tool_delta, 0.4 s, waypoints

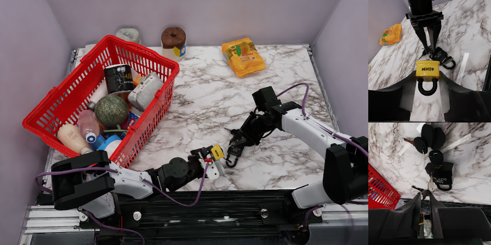R 186 863 407, -38 91 16, 72 40 -57, 17. L 98 818 336, 83 13 54, 44 45 -78, 44. Camera 938, 0 87 49, 100 0 0

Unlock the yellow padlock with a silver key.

R482472487514499498483 L482493498504494504456
